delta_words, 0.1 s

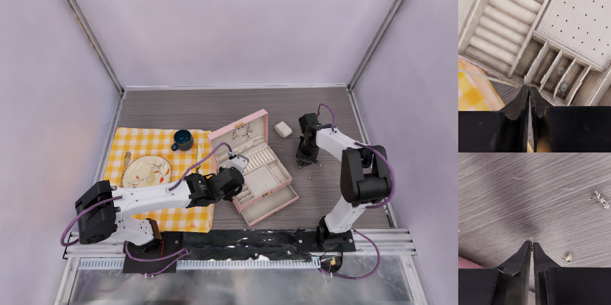R 284 916 473, 10 97 22, 93 -1 -36, 3. L -5 843 341, 36 73 58, 84 1 -54, 0. Camera 947, -1 87 50, 100 1 0

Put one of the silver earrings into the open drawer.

R left 16 up 45 near 41 tipaway 9 ccw 24 tipleft 2 close 3 L left 2 down 6 near 3 tipnear 1 tipleft 1
